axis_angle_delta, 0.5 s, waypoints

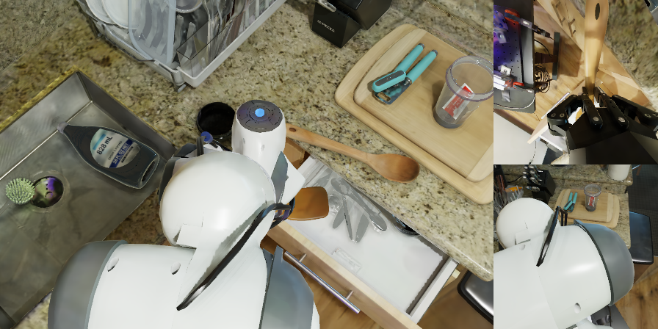R 413 -38 194, -2 1 -100, 99 15 -2, 24. Camera 1 -60 1199, 45 4 -89, 9 -100 0

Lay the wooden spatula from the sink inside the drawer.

position: -1.3 -18.2 -0.2; rotation: -0.02 -0.03 -1.00 39.0; gripper: 0.0
